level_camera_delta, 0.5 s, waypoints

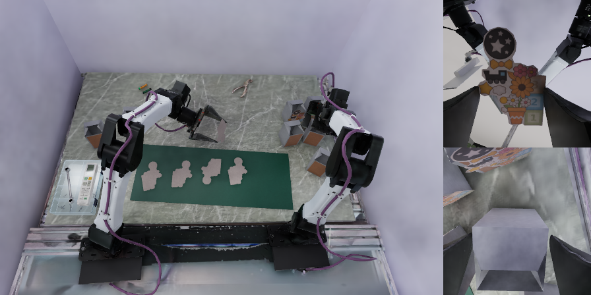R 440 878 593, 18 82 54, 95 0 -32, 87. L 35 780 499, 90 35 -27, 40 -38 83, 73. Camera 952, 5 87 49, 100 -6 0

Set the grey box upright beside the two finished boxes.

R500500501500500500466 L500500500500500500494
